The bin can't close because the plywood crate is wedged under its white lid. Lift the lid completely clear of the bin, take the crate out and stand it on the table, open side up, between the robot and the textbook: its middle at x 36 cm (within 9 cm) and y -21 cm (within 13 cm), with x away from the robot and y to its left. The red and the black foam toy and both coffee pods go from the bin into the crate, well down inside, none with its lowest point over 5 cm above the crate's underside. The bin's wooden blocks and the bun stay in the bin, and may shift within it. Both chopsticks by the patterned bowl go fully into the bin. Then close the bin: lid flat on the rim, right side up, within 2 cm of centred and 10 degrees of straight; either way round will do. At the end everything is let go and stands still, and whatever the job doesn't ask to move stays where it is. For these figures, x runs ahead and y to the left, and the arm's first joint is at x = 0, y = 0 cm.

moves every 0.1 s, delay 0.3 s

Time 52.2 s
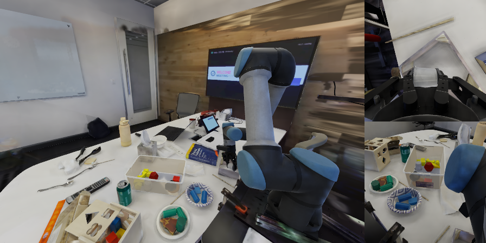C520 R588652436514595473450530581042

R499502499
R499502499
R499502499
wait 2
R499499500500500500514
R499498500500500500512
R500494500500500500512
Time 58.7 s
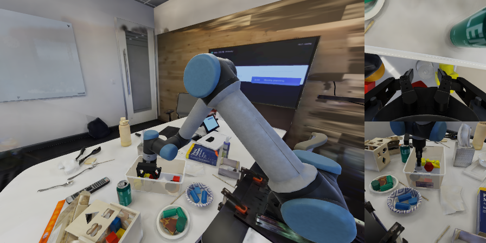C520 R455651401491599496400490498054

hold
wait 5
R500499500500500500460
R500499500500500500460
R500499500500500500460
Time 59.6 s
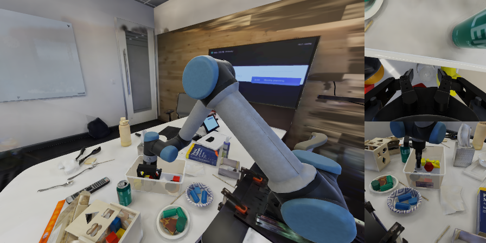C520 R455651401491600496400491498054

R500499500500500500460
R500500500500500500462
R500500500500500500462
R500500500500500500462
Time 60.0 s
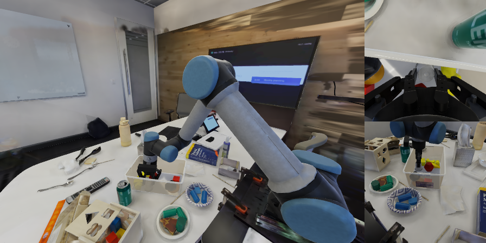C520 R455651401491600496400491498038

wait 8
R501490501
R505464502
R511435501
R517418499
R519422497
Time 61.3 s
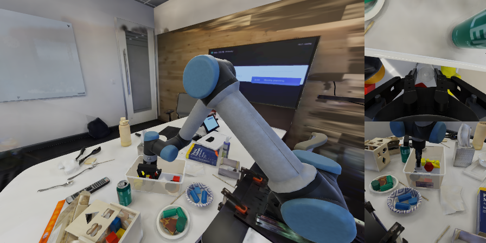C520 R456649401491600496400491498038

R515444497
R508474498
R502494499
hold
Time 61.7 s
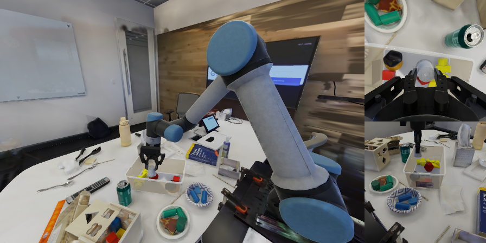C520 R461623400491600496400491498038

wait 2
R504500506500502500490
R516501521500509500490
R535501542500520500490
R556501561500532500490
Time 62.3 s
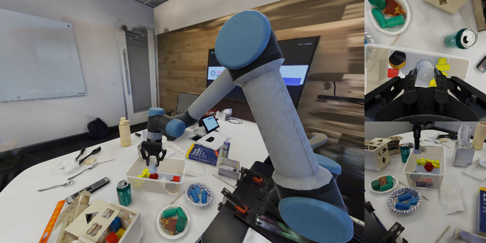C520 R463619400491600496400491498038

R575501573500541500490
R593502578501547500490
R607502575501552500490
R619502568501556501490
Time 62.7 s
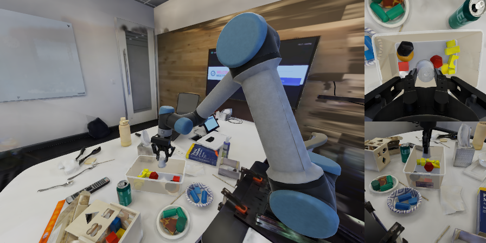C520 R477619416490600498404491526038

R625501556500558501490
R626501542501557501490
R621501528501555501490
R612501515501551501490
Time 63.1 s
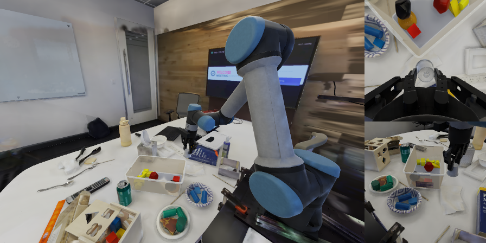C520 R523620444491599506449490586038

R598500505501545501490
R580500498501538501490
R559500495501529500490
R536500496500518500490
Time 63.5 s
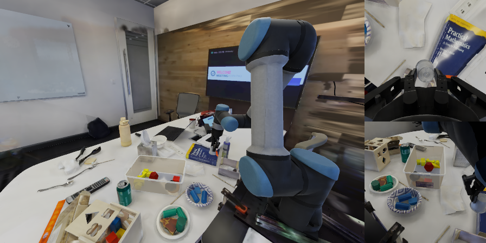C520 R561621450495599511506490599038

R516499498500508500490
R505499500
R501500500
hold
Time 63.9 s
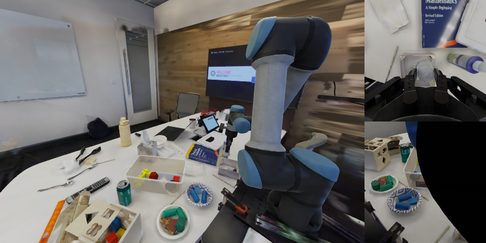C520 R581621449498599512539489591038

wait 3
R500508501
R501529503499499499490
R501554503498499498490
R501571500498499497490
R499569496498499497490
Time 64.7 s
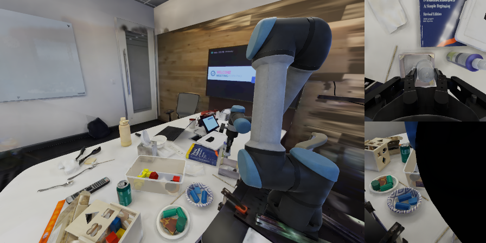C520 R581623449499599513539489591038

R499551495
R498524497
R499507500
hold
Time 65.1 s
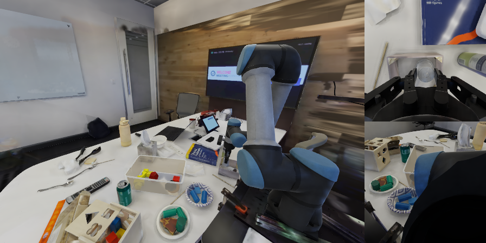C520 R582648449502599510538490592038

hold
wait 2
R499499500500500500514
R499498500499500500508
R500494500500500500508
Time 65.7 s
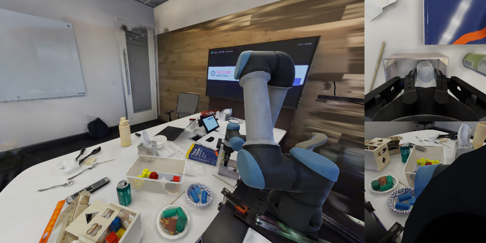C520 R582649449502599510538490592038

R500492500500500500505
R500488500
R500486501
R500484501
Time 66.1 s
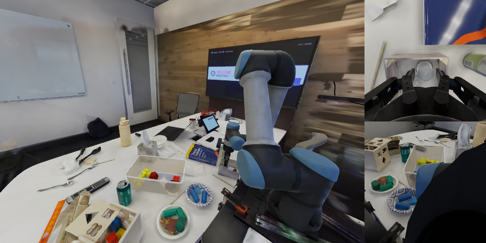C520 R582648448502600510538490592046

R500484500
R500489500
R500495500
hold
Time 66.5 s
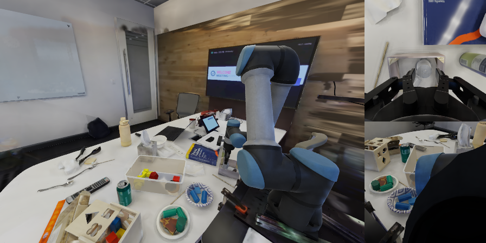C520 R582644449502600509538491592045

hold
R500493500500500500530
R500487500500500500530
R500483500500500500530
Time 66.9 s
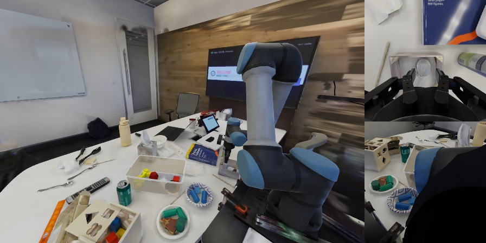C520 R582642449502600510538490592045

R500484499500500500519
R500490499500500500507
R500495499
hold
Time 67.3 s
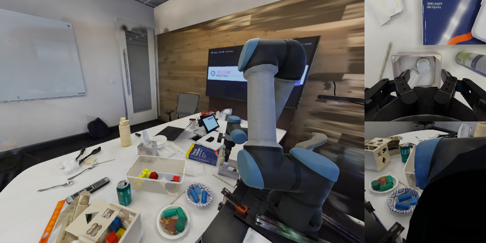C520 R582638449502600509538491592072

hold
R494499501500497500500
R479499506499490499500
R456498513499479499500
R432497516498468499500
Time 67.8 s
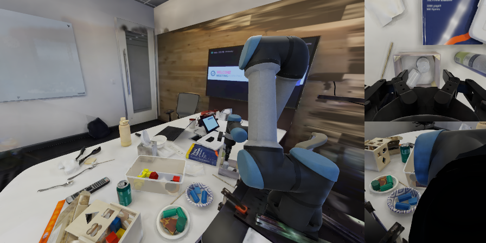C520 R581636449502600509538491592076

R409495514498458499500
R389493507497452498500
R373491495497447498500
R363489480497444498500
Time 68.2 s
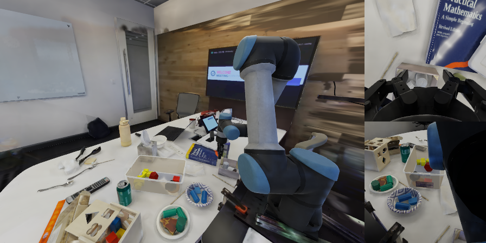C520 R564635453500600508509492599076

R360487463497443498500
R363485448497445498500
R374484436497448498500
R390484430498453498500
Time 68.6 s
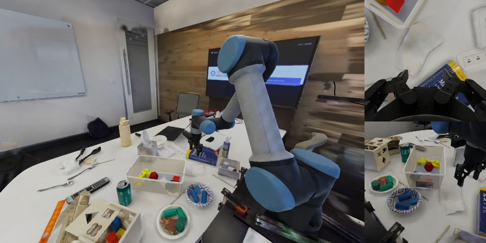C520 R511630449499600504437496578076

R410486432498460498500
R434489443499470498500
R460494463499482499500
R483499482499492500500
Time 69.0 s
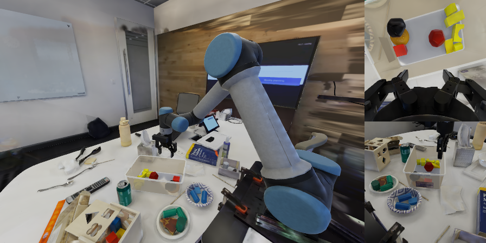C520 R469624426500600501404500527076

R496502495
R500502499
R500502500
R500502500
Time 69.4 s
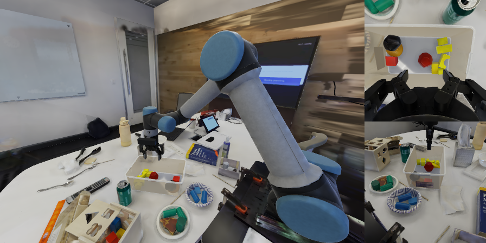C520 R459622417500600500401500512076

hold
hold
hold
R499521501
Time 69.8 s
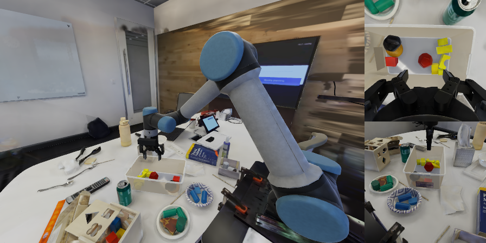C520 R459622417500600499401501512076

R498565502
R500604501
R503597498
R503552497
R501514499
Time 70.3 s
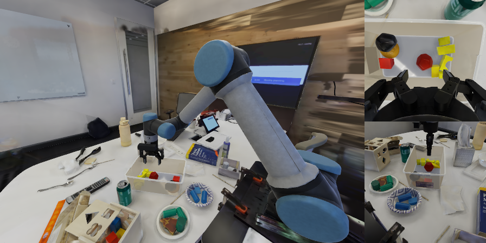C520 R458642417500600499401500512076

hold
hold
hold
R500499500501500500460
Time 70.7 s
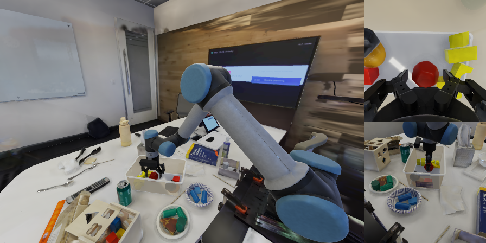C520 R459655416501600499401501512076

R500499500501500500460
R500499500500500500460
R500499500500500500460
R500499500500500500460
R500499501501500500460
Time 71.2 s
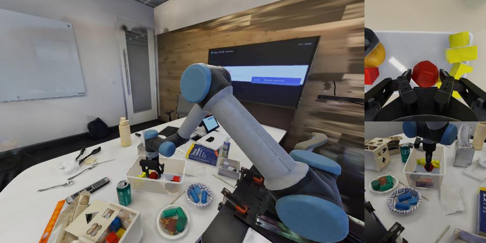C520 R459655416501600500401501512057

R500499500500500500460
hold
hold
hold
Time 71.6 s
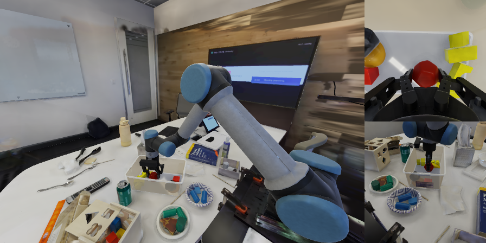C520 R459655417501600500401501512053

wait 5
R503478501
R512432501
R523392499
R525400497
R515447497
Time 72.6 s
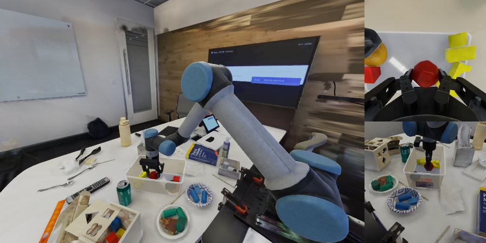C520 R460650416501600499401501512053

R505487499
R500502501
R501502501
hold
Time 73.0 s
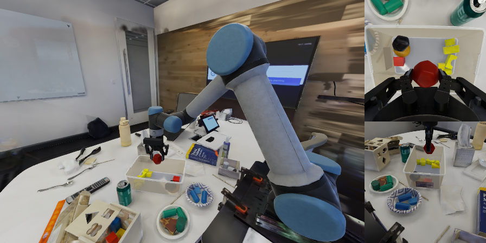C520 R466621415500600500401500512053

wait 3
R505501505500502499490
R521502517499508498490
R546502534497516497490
R572502549495525496490
R594502555494532495490
R611502554493537494490
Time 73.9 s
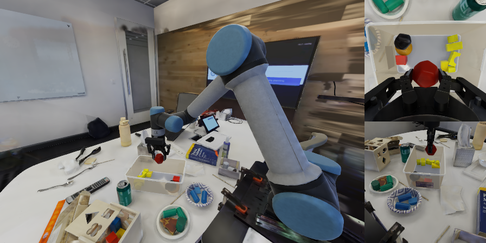C520 R474622421503600498402503520053

R624501546492541494490
R631500535491544494490
R632499520490545495490
R627499506490545495490
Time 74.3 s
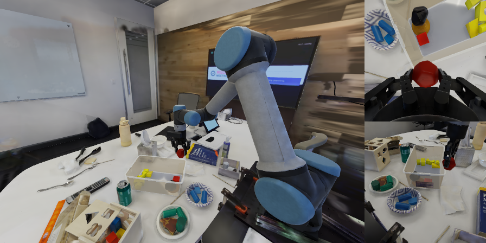C520 R507623438506599488417512555053

R616498492490543496490
R602498483490540497490
R586497477491535498490
R567497476492530498490
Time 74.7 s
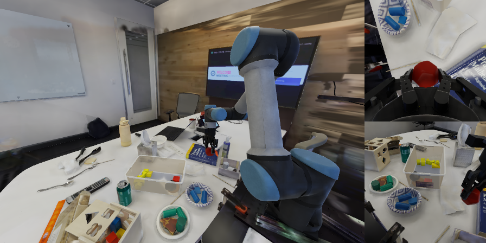C520 R555624444502596473461526588053

R547497479494523498490
R528498486497514499490
R511498494499506500490
R502498499
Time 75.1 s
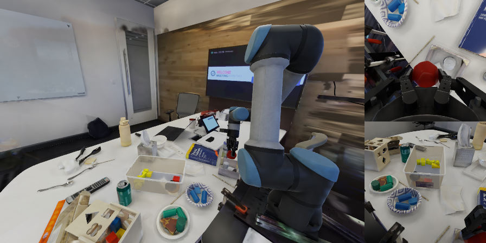C520 R585624436491592463502537593053

R499498501
hold
hold
hold
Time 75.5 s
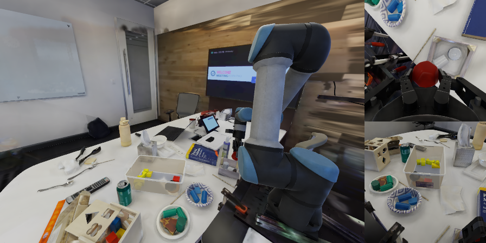C520 R590624433488592462510540591053

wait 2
R500502501
R501507504503500500490
R502515508506500500490
R503522511509500500490
R504528512511499500490
R505531512512499500490
R505531512514499500490
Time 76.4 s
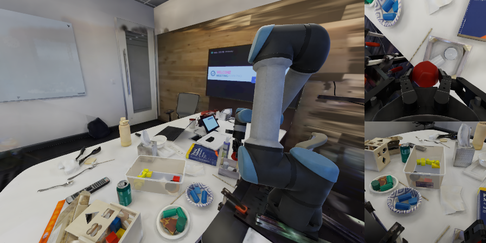C520 R590626435488594467510534593053

R505530512514500500490
R504527510515499499490
R504524508515499499490
R504519506515499499490
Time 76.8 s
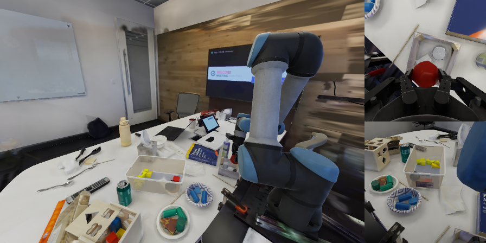C520 R592636441489598483509518598053

R504514505513499499490
R503511503511499498490
R502508501509499498490
R501506499507499499490
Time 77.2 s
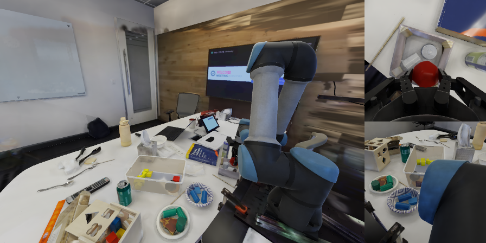C520 R594644445491600503508497600053

R500504498504499500490
R500503497
R500503497
R500503496
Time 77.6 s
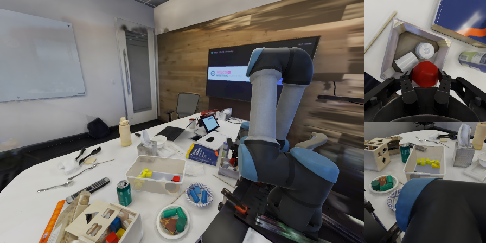C520 R595645446493599515507485599053

R500503497
R500503497
R500503497
R499503497
